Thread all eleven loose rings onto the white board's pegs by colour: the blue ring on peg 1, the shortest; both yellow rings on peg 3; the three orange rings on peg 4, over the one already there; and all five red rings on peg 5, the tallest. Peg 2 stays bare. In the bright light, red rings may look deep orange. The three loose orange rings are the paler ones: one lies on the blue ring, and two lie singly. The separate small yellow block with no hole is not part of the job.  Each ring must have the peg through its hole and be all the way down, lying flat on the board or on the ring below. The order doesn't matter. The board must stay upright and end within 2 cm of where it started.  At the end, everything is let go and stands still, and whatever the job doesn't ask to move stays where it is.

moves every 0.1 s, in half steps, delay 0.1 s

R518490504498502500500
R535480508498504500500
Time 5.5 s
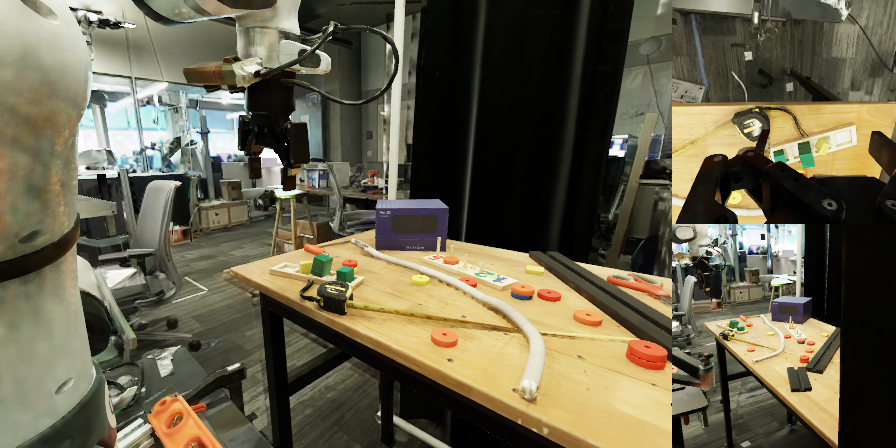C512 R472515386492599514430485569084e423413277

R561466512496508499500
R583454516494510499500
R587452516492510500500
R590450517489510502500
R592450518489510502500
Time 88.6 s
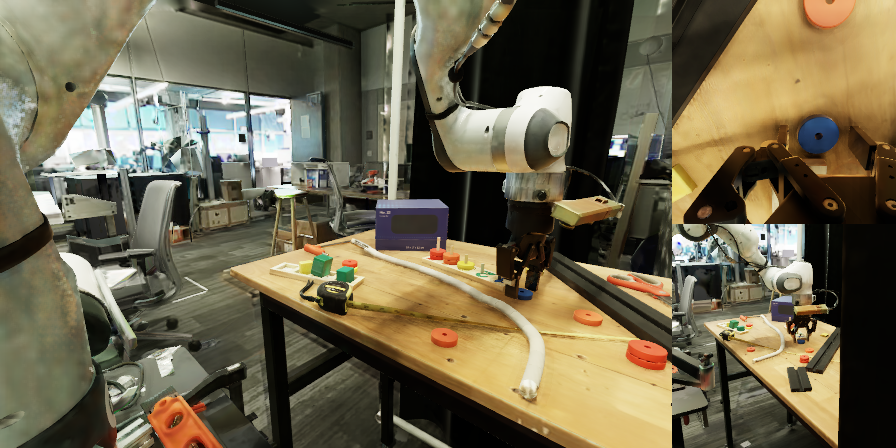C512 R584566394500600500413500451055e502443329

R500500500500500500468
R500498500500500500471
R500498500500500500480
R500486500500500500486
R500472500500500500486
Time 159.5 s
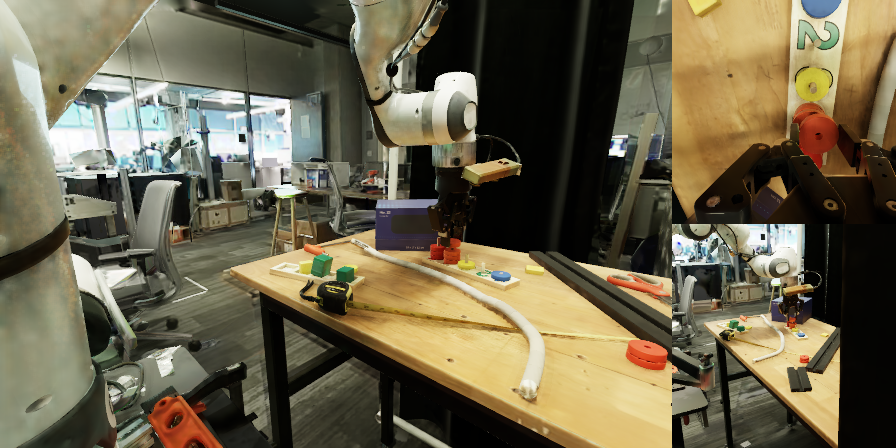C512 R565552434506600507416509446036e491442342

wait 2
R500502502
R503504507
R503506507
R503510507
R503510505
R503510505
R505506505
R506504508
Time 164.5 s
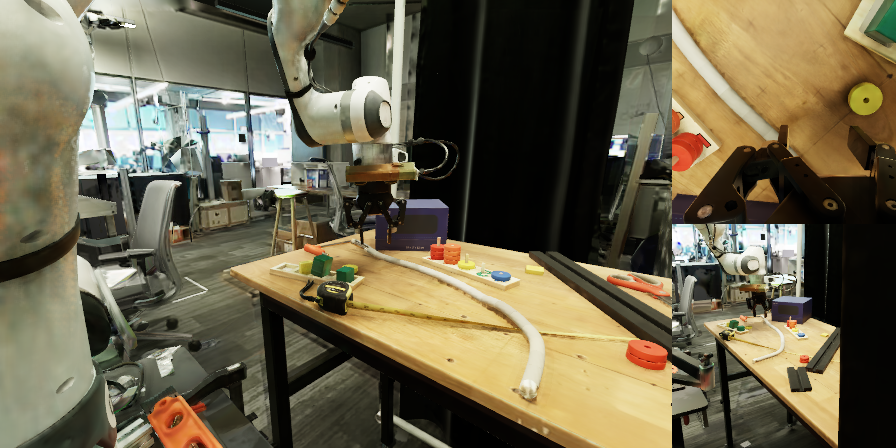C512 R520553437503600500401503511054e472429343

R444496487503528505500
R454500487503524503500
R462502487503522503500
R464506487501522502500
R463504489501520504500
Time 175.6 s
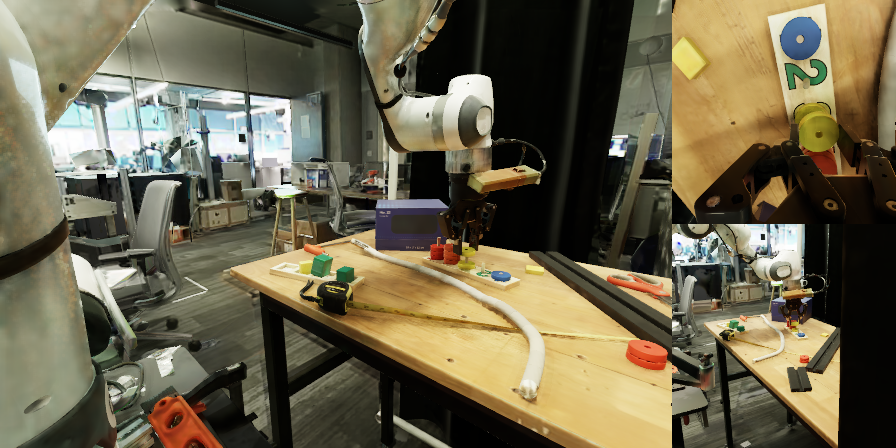C512 R570555427506600507406508467036e492442341

R497498497
R497498497
R497498497
R497498497
R499498498
R499498498
R500500498
R502502500
R502506500
R502510500
R503510503
R503512503
R505512503
R507512506
R509510506
R510508509
R510508509
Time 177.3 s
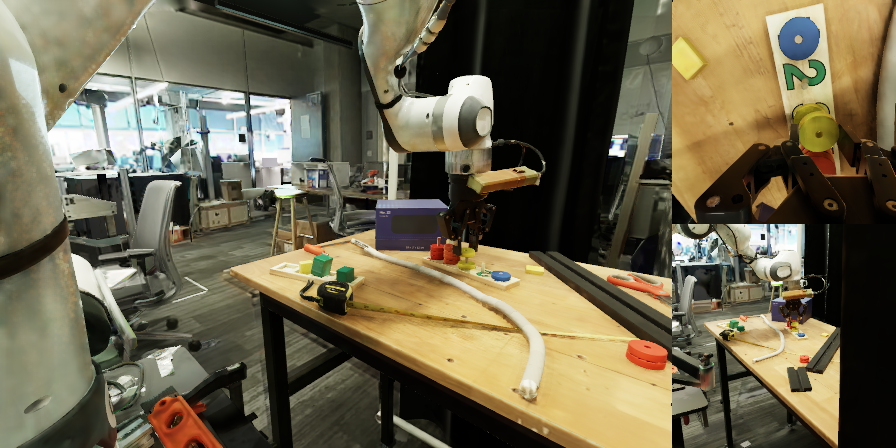C512 R570555427506600507406508467036e492442341

R512508509
R510510509
R508510508
R507512506
R505512503
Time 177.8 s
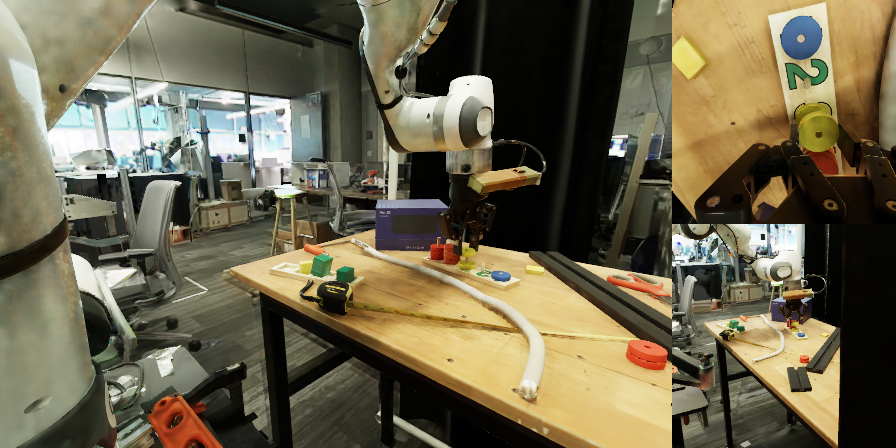C512 R570556427506600507406508467036e493442341

R505510503
R505510503
R505510503
R505510503
R505510503
R503510503
R503510503
R501508502
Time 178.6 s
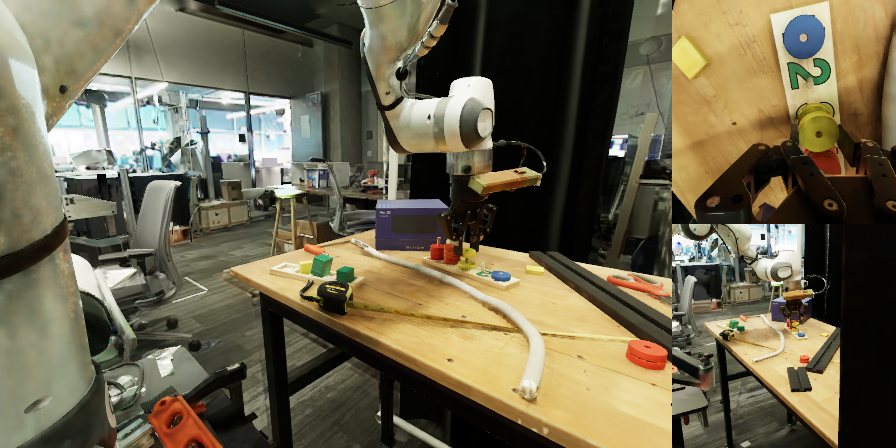C512 R570557427506600507406508467036e493443341

hold
R503494503
R504490501
R502490500
R500492498
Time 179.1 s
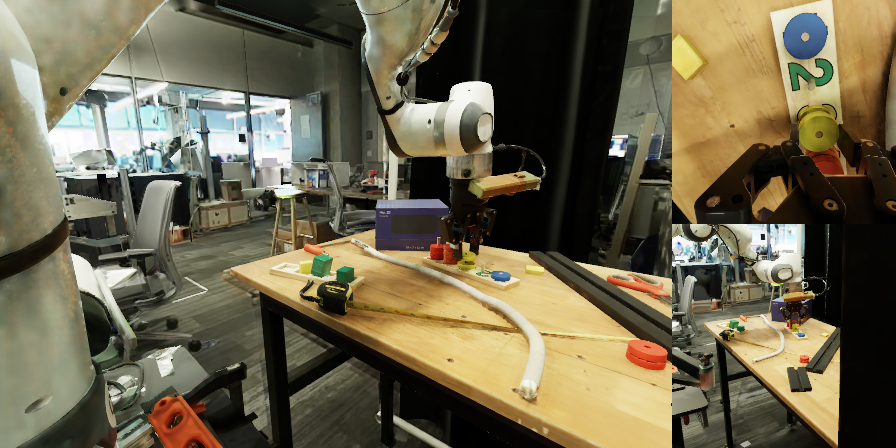C512 R571558428506600506406508467036e493444342

R499494498
R499496498
R499496498
R499496498
R499496498
R497496497
R497498497
R497500497
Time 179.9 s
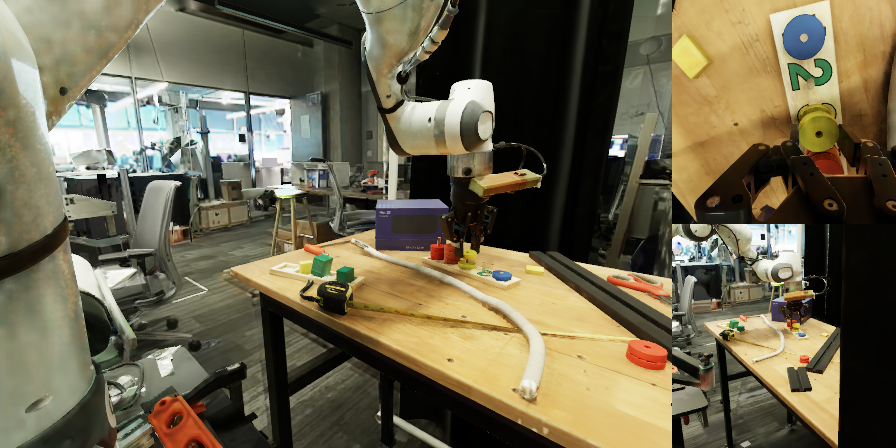C512 R571557428507600507406508467036e493444342

R495502497
R495502497
R495502497
R497502497
hold
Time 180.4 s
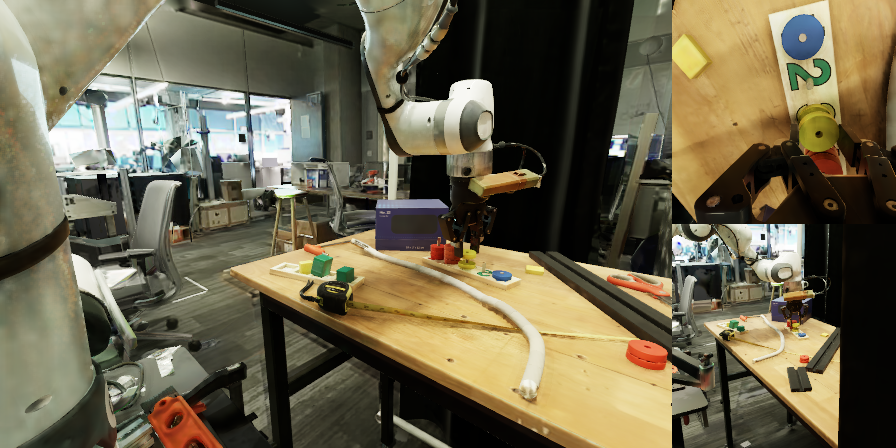C512 R571557428507600507406509467036e493443342

hold
hold
R501508502
R503516505
R503520505
R503524507
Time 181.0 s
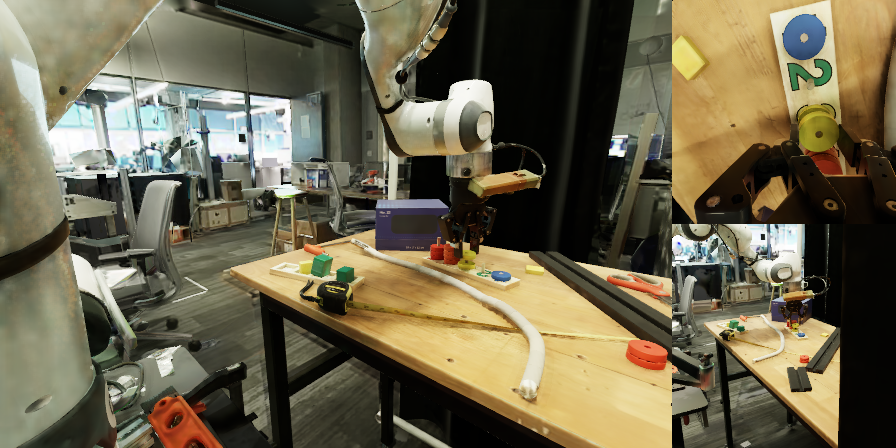C512 R570557427506600506406508467036e493443342

R504522507
R506518510
R506516510
R506514510
R508512510500500500518
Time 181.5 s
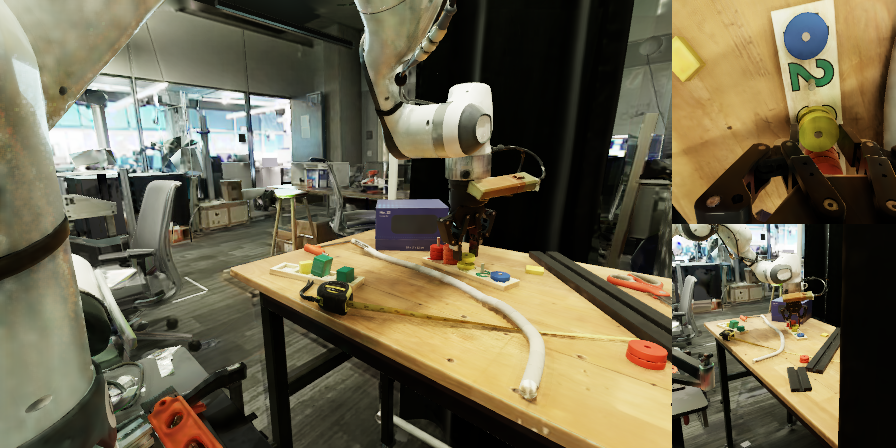C512 R570558427506600506406508466036e493444342

R508512510500500500519
R508490508500500500519
R508466508502500499509
R517454479500492500500
R523450448498484500500
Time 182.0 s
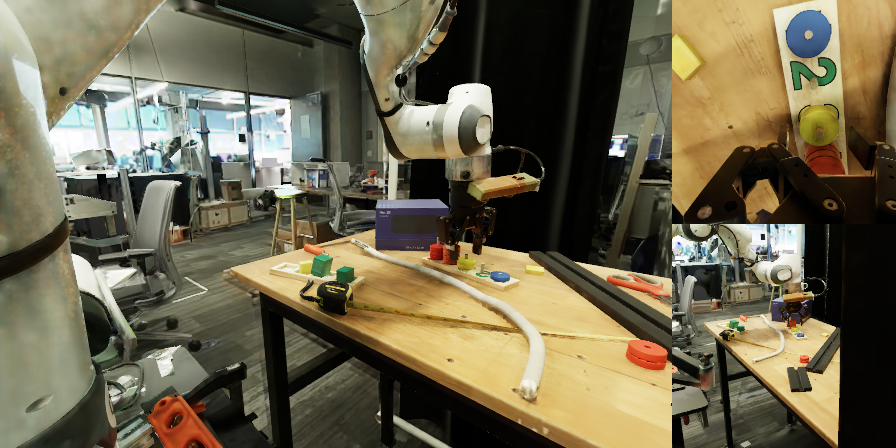C512 R571558428507600507406509466054e493443341

R524450424498478501500
R522460400495476505500
R514468388494474507500
R506474386494472507500
R494478414496478507500
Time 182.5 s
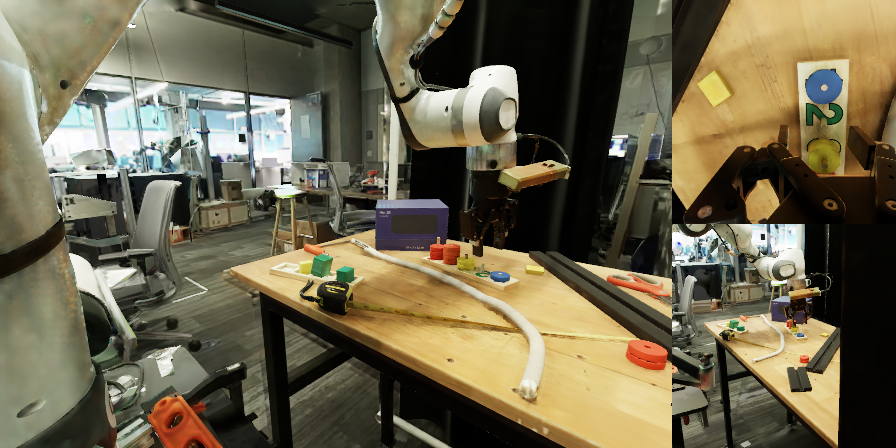C512 R579553413508600505412510454054e494439336

R490480420498476508500
R490482420498474508500
R495482408498472508500
R493482424500478508500
R496482421501478506500
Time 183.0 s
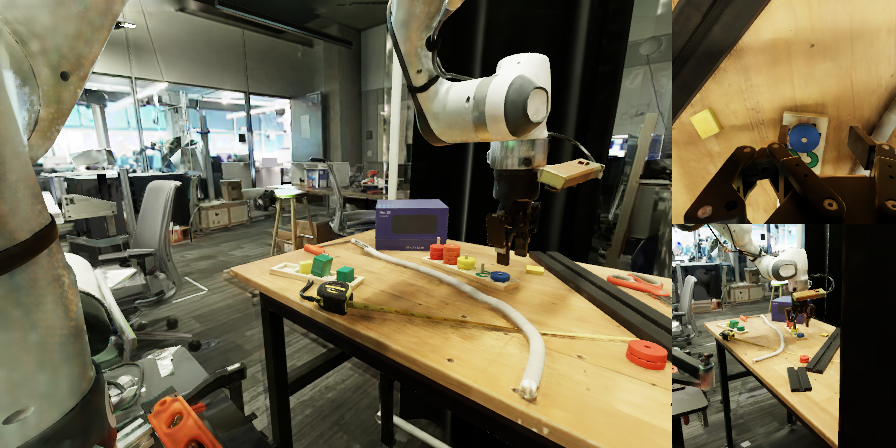C512 R583552398506600503418507443054e495435329

R496482421501476506500
R498484413501474506500
R494484431501478506500
R497484427503478507500
R497484425503476507500
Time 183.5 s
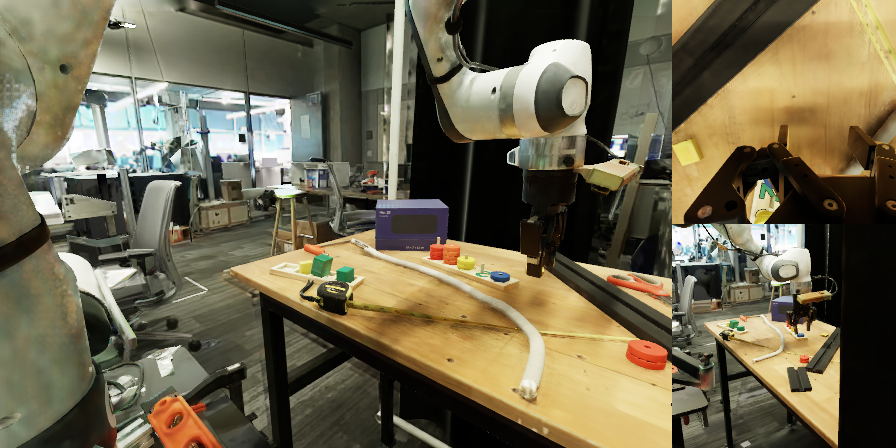C512 R587552384505600502426505433054e496433323

R500484416501474506500
R496484431503480507500
R496484429503478507500
R495484427503476507500
R497486417501474506500
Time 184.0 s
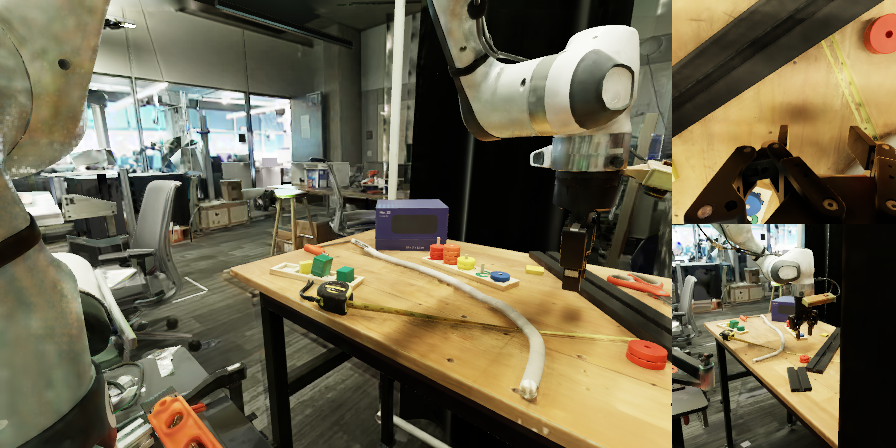C512 R591553370504600501435503424054e496432318

R493486435501478506500
R496488431501478506500
R496492431500476508500
R496494429500476508500
R494492439501480506500
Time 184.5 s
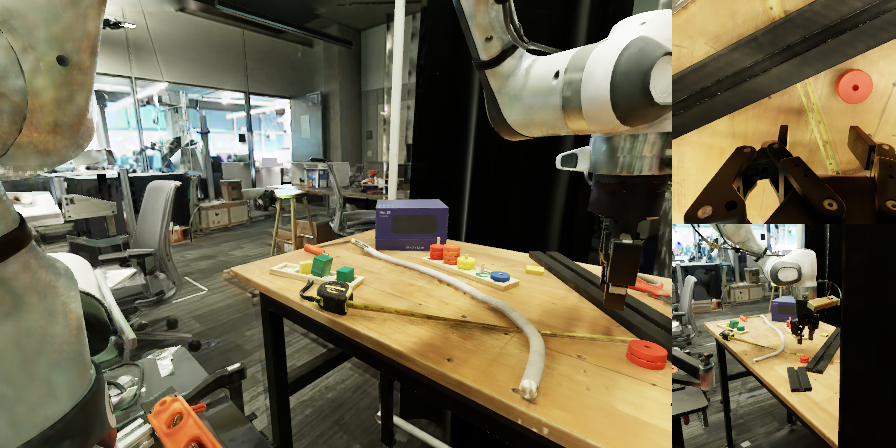C512 R595553356503600500445502417054e497431313

R494496449501482506494
R491500461501484506494
R489504467501486506500
R490504471501486506500
R491506475501488504500
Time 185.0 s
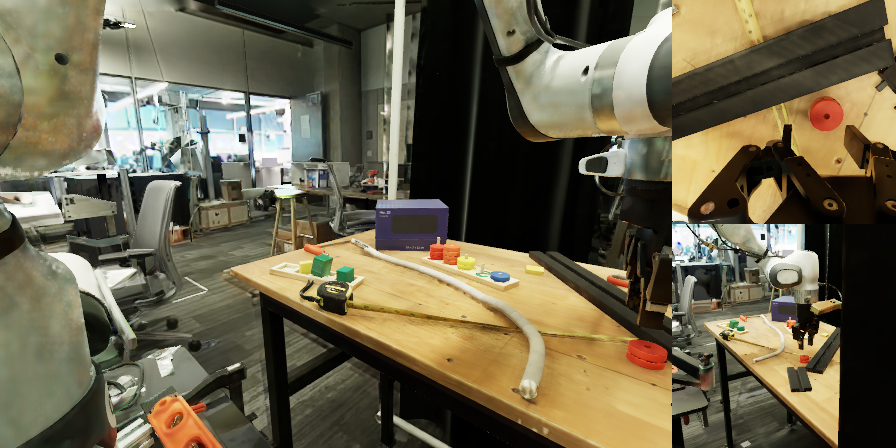C512 R596555348502600499451501413048e498431310

R492504482501490504500
R491508487501492504500
R491512494501492504500
R493516496501492504500
R495518497501492502500
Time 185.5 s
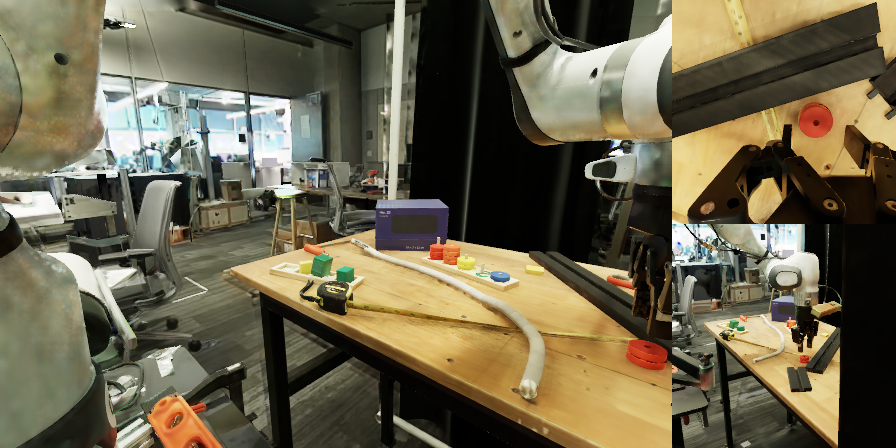C512 R596556345501600499454500411048e499431309

R497512497501494502500
R499506498502494500500
hold
hold
hold
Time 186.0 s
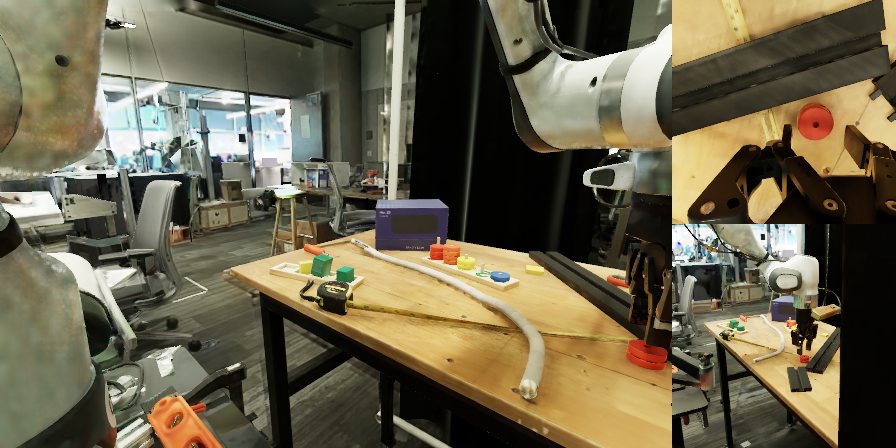C512 R596558345500600499454499411048e499432309

hold
hold
hold
hold
hold
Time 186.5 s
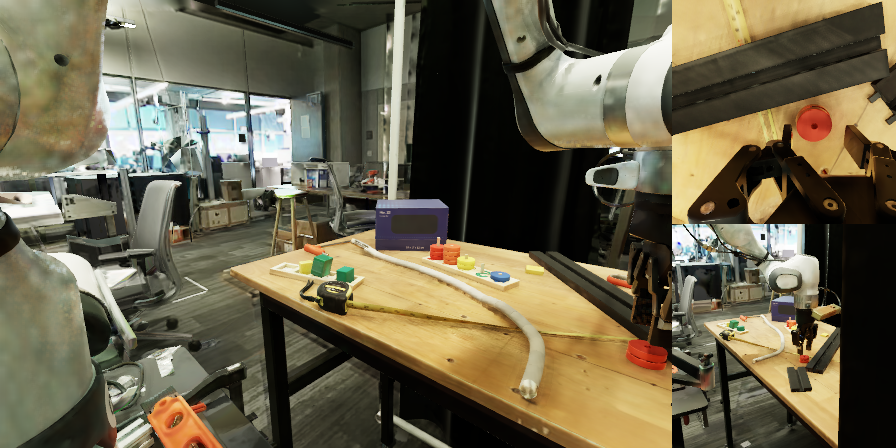C512 R596558345500600500456500410048e500432308

hold
hold
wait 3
R500508498
R500514498
R501520496
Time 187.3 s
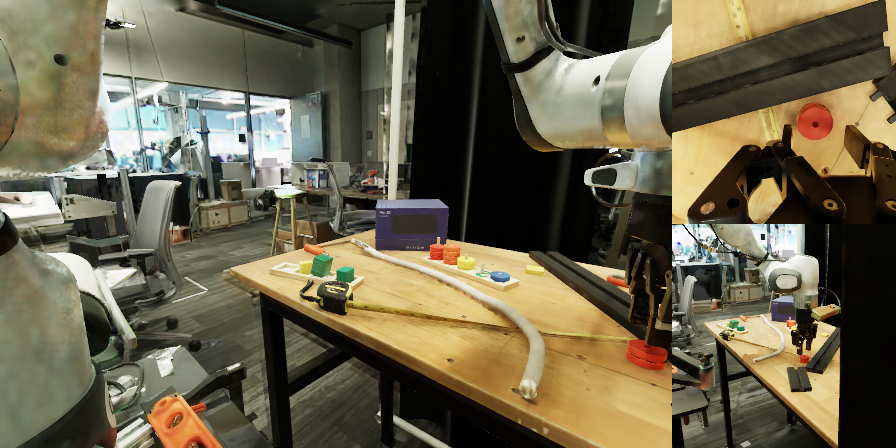C512 R595558345500600500457500410048e500432308

R503522497
R503524497
R505524497
R505526497
R505520497
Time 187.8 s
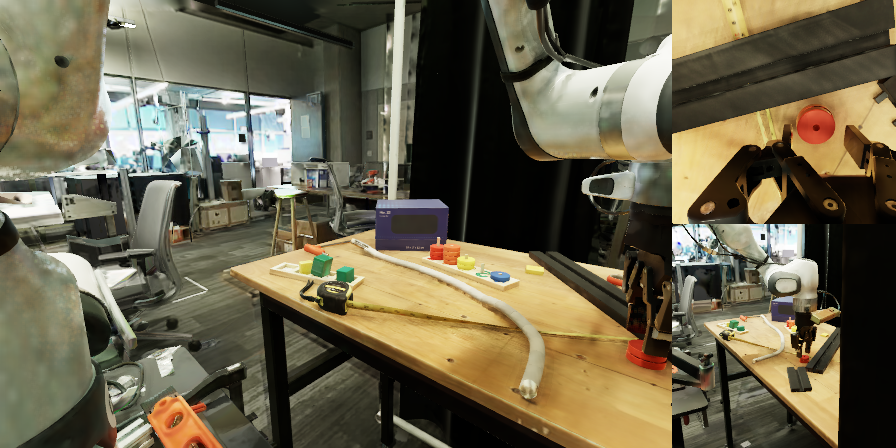C512 R595562345500600500457500410048e501433308

R505514497
R505508497
R507504497
R507502496
R507502497
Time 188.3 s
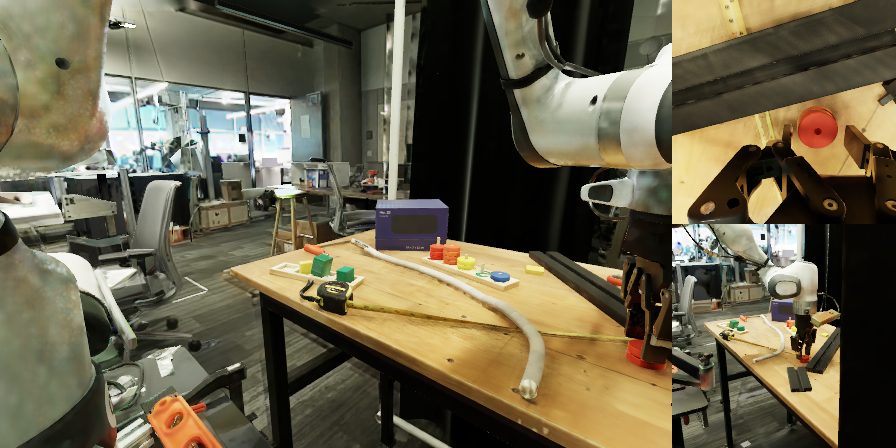C512 R595563345500600500457500410048e502434308

R504502499
R504502501
R503500503
R503500503
R503500503
hold
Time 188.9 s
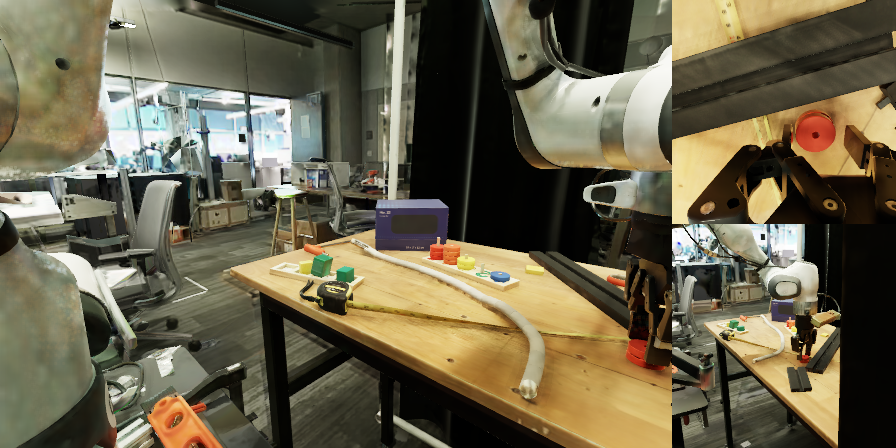C512 R596563344500600500457500410048e502434308

hold
hold
hold
hold
hold
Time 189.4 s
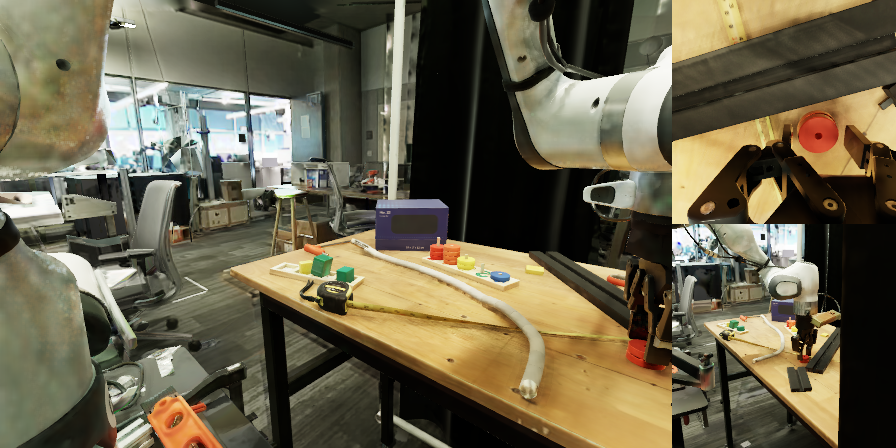C512 R596564345501600500456500410048e502435308

hold
R498498500500500502474
R498500500500500502474
R498500500500500502477
R498500500500500502486
R498484500500500502486
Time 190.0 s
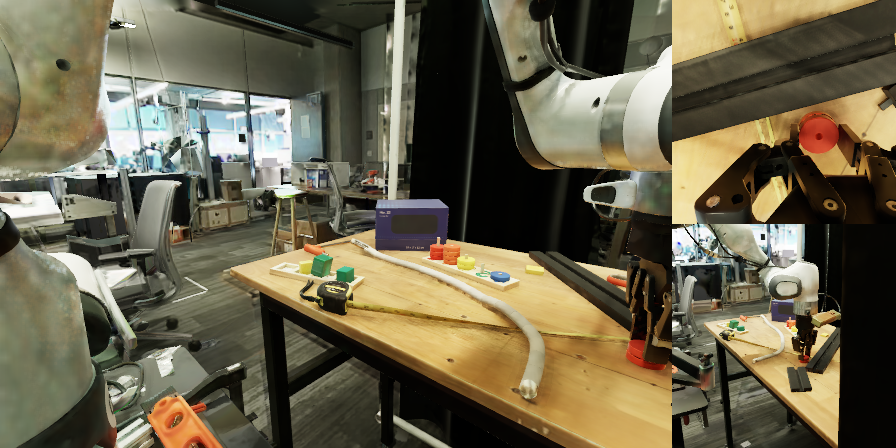C512 R596564345501600500456500410036e502434309

R498468500500500502486
R492434515502502500490
R485402527502506500490
R471400553504508499490
R458410574504510499490
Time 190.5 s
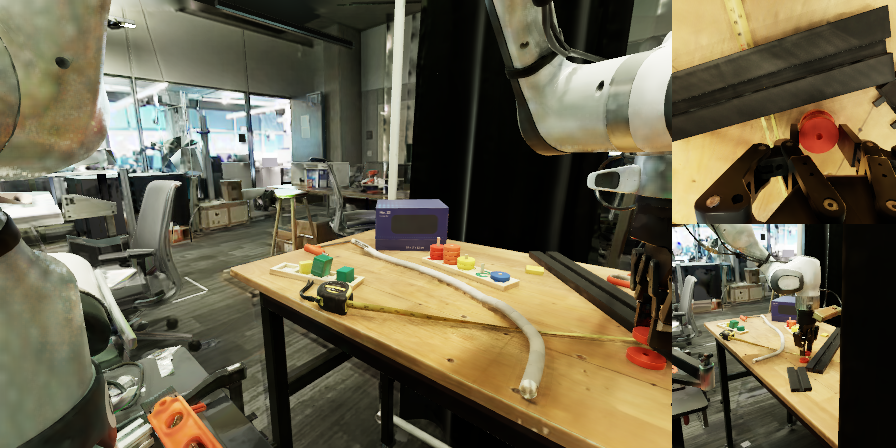C512 R597555347501600499455499411036e500433309

R448428588506510501490
R450456570506508501490
R448472570507508504490
R448480570507510504490
R445482577507510504490
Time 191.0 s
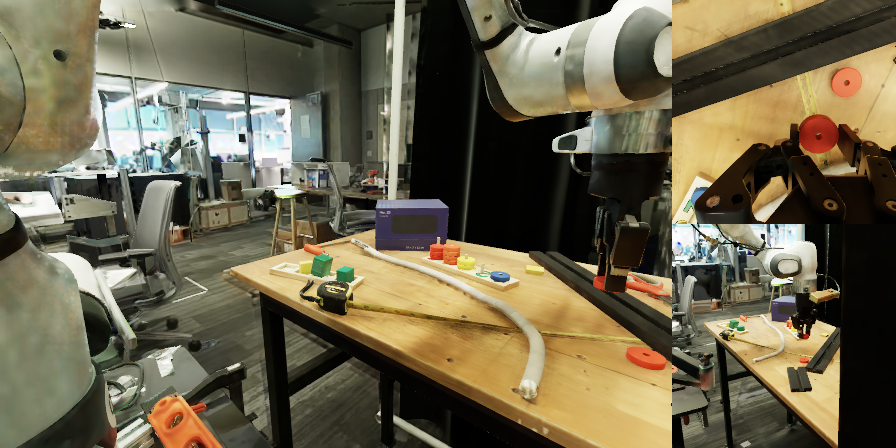C512 R592547361502600500451501413036e495429313

R452482565506508501490
R450482570506508501490
R451484575506510501490
R450486583506510501490
R457488568506508501490
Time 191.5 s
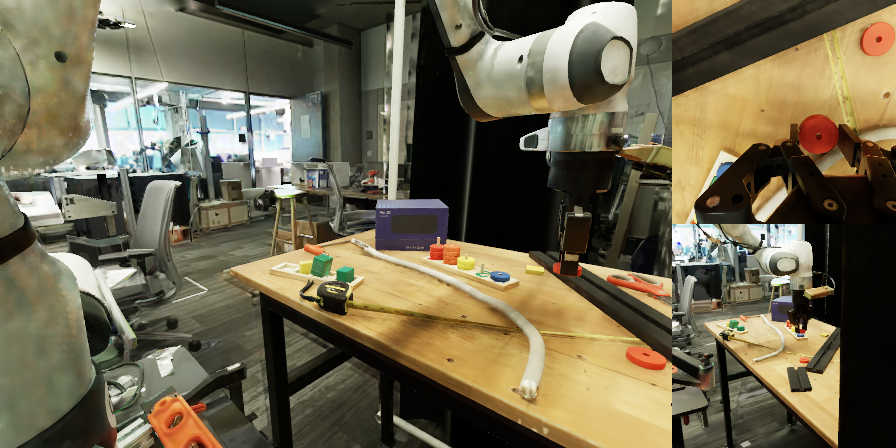C512 R586546375502600501446502416036e493429317

R459488570506508499490
R462488575506510499490
R461488585506510499490
R469490571506508499490
R470492575506508499490
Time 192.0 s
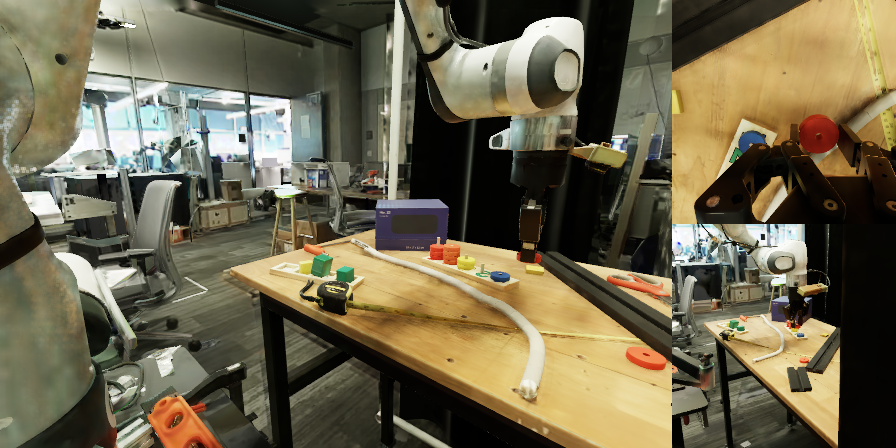C512 R579545389502600502442503418036e491429322

R471496579506508499490
R470498590506510499490
R476500576506506499490
R475502578506506499490
R475502580506508499490
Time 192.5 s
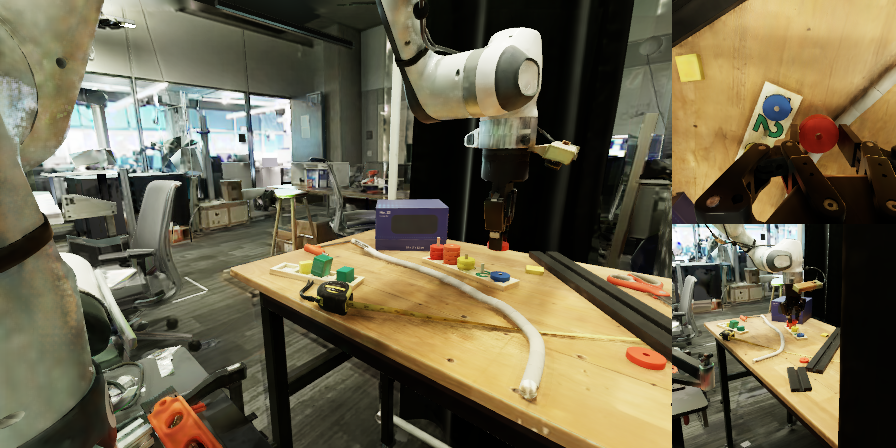C512 R573544402503600503439504421036e490430326

R475502589504510499490
R480500575504506499490
R477502579504506499490
R477502581504508499490
R473502588504508499490
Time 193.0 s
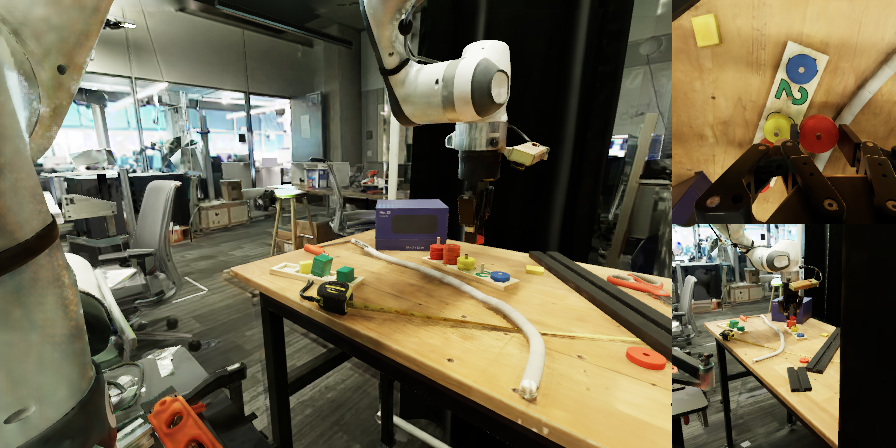C512 R568545416504600505435507424036e490433332

R479500573502506499490
R476502574502506499490
R478502575502508500490
R478502575502508500490
R485502564502506500490
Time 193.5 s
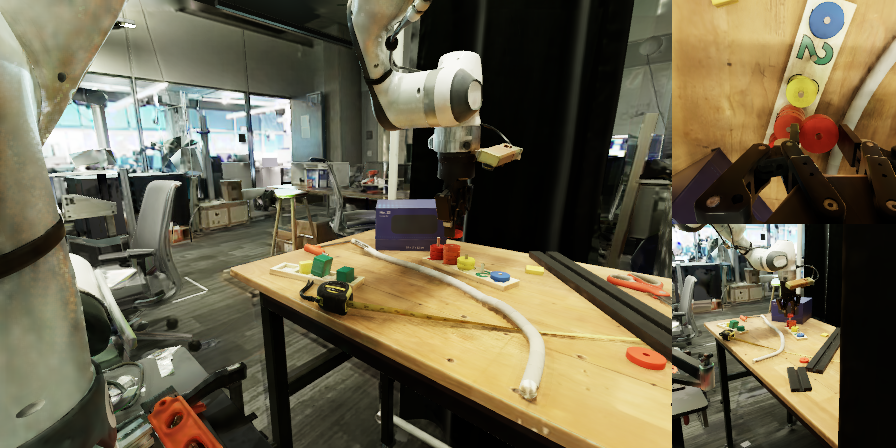C512 R562545430505600506431508428036e490436337

R489506557
R493506548502504500490
R495506540
R496506536500504500490
R497504530
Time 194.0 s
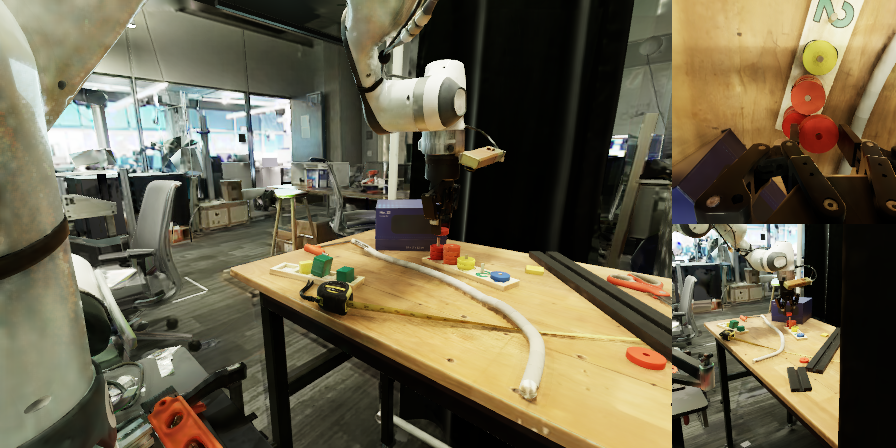C512 R559546439505600507430509429036e490440342

R498502524500504498490
R502506517
R504510511
R504514509
R504516509
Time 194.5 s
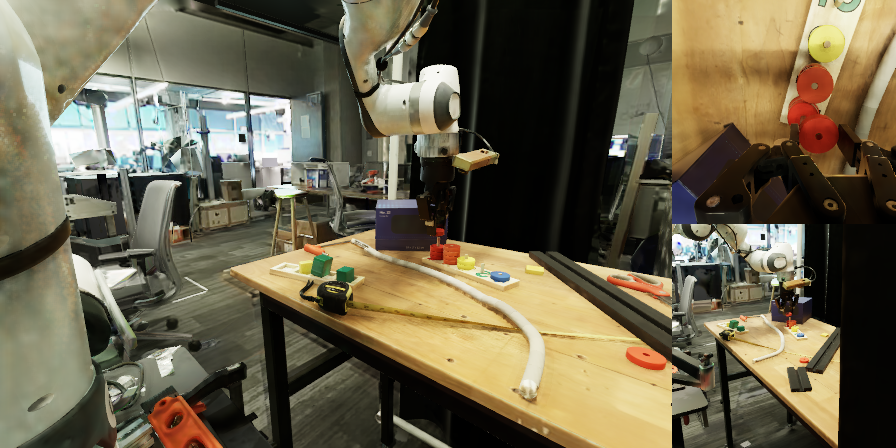C512 R558548441505600506428508431036e490442344

R506512510
R506506510
R508500510
R506498508
R506496508
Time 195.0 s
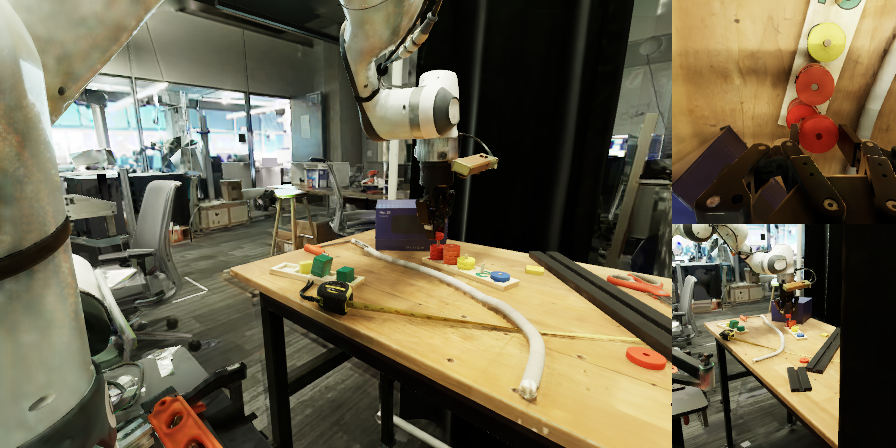C512 R558549442505600506428508431036e490443345

R506498508
R506498508
R505500505
R503500505
hold
hold
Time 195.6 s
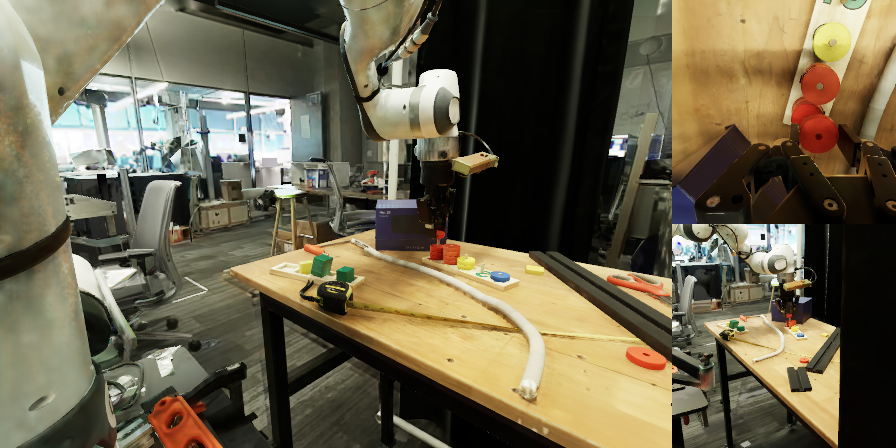C512 R558549443506600507428509431036e490443345

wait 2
R504502501
R509502504
R509504504
R505506503
R502508500
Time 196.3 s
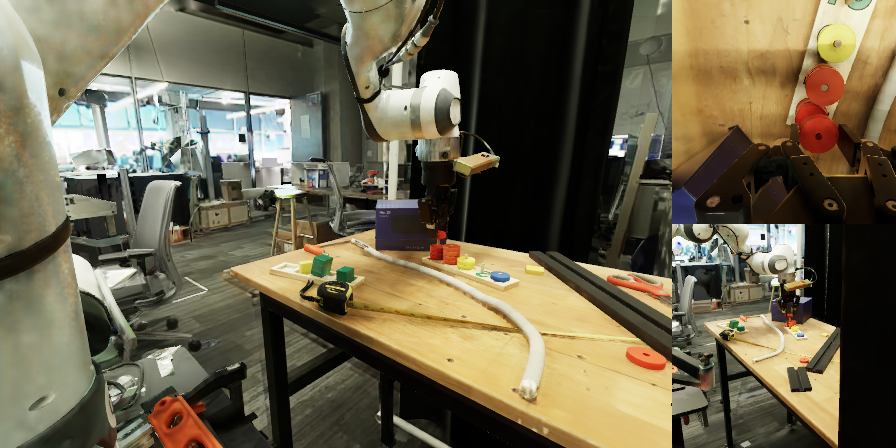C512 R560550443506600508428510431036e491444345

R500510500
R500508500
R502506500
R503504503
R503506505
